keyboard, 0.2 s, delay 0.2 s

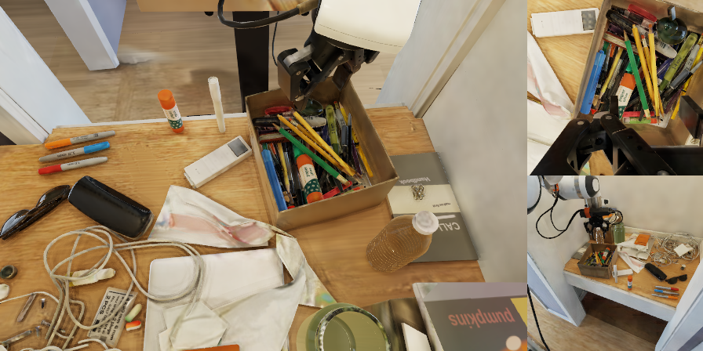R 72 324 288, -8 99 12, 85 0 52, 60. Camera 553, 0 89 45, 100 0 0

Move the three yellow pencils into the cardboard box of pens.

-
